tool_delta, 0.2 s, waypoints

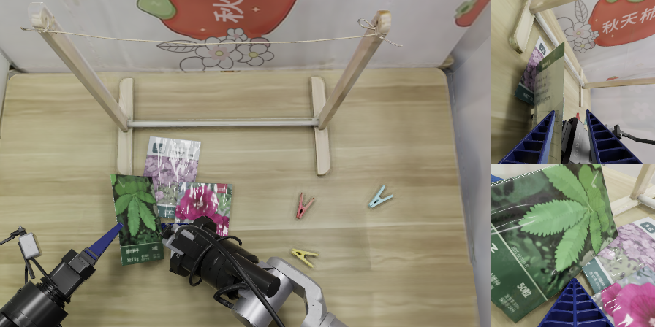R -168 946 74, -76 46 45, 50 0 86, 0. L -239 843 61, 57 25 78, 32 -94 7, 41. Camera 954, 0 98 21, 100 0 0

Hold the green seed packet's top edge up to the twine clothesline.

R497499499499499500500 L499483502500500500495
